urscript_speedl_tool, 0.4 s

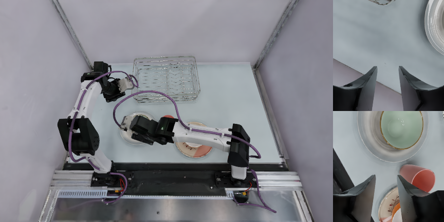R -105 782 351, -45 78 43, 33 -30 90, 37. L -294 779 568, 22 89 39, 33 30 -89, 37. Camera 955, -2 86 52, 100 2 0

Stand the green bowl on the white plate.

halt
